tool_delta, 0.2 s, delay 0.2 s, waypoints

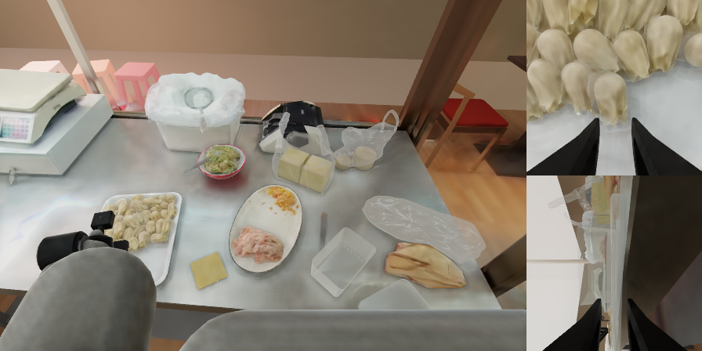R 346 675 160, -41 0 91, 0 100 -1, 20. L -374 632 320, -10 91 41, 97 1 23, 25. Base. Camera 681, 0 71 71, 100 0 0

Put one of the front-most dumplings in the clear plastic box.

R500500500500501500501 L501499501500501501501 B500500500
